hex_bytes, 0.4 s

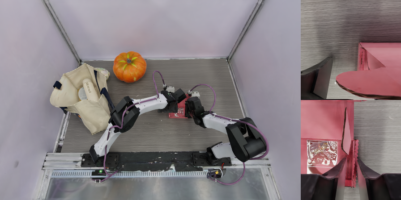R 222 941 456, -5 72 69, 100 3 4, 20. L 86 942 470, 0 89 46, 100 1 -2, 66. Camera 962, -2 87 50, 100 2 0

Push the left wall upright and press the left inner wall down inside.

80B8037F487D7F8800C6E8008008008008008003E8
